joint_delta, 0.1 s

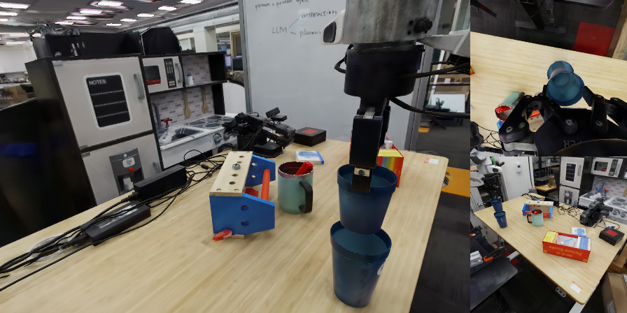R joints 15 4 13 -149 -7 154 25, 385 206 221, 0 -2 -100, -13 99 -2, 72. Camera 310 562 386, 61 -70 -36, -77 -64 -6

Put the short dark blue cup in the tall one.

R493487505487529506466460
